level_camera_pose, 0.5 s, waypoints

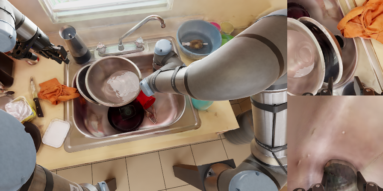R 90 884 458, 0 100 0, -77 0 -64, 48. L -349 602 403, 28 96 -2, -94 27 21, 37. Camera 895, 0 93 37, 100 0 0
R523721365500600500423500436048 L413651351528596498406527521037

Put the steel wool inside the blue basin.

R522695364500600500423500436007 L429662353532594491409533525036
